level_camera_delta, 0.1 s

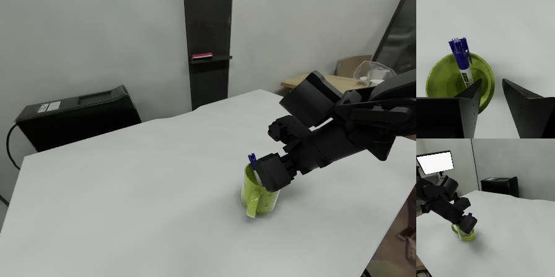R 159 292 293, -24 85 46, 88 -1 48, 29. Camera 381, -1 56 83, 100 2 0

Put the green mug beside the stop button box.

R497504503500499500501
